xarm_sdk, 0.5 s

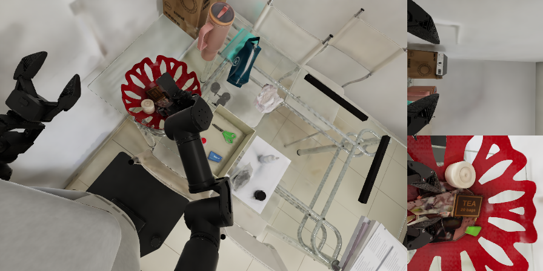R 464 131 44, 6 48 -87, 99 -12 0, 50. L 304 313 375, 96 3 29, 2 -100 3, 92. Camera 241 -66 855, 26 -2 -97, 58 -80 17
right.set_servo_cartesian([464.1, 130.9, 43.7, 179.8, -29.0, 83.2])
right.set_gripper_position(457)
left.set_servo_cartesian([303.7, 313.0, 375.1, 5.2, -73.0, 176.3])
left.set_gripper_position(850)

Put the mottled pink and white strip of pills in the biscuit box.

right.set_servo_cartesian([462.7, 130.5, 39.8, 180.0, -28.6, 83.2])
right.set_gripper_position(410)
left.set_servo_cartesian([303.7, 312.9, 375.1, 5.0, -73.0, 176.4])
